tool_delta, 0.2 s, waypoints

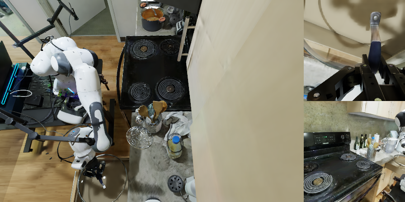R -330 1075 31, 21 81 -55, 88 8 46, 20. Camera 1117, -1 90 44, 100 1 0

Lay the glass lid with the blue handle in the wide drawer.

R483469541507504514480
